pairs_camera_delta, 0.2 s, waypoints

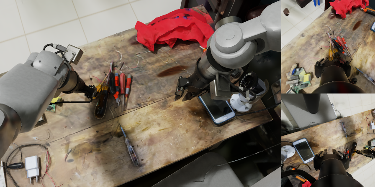R 118 17 894, -27 40 87, -96 -6 -27, 24. L -156 1 1008, 26 19 95, 87 38 -32, 19. Camera 941, 0 -40 -92

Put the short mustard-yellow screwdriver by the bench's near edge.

R: position x=+28 y=-16 z=+2 rotation rx=-0.5 ry=-1.7 rz=+4.4 grip=+1 | L: position x=+0 y=-7 z=-14 rotation rx=+0.1 ry=+0.0 rz=+0.2 grip=-19
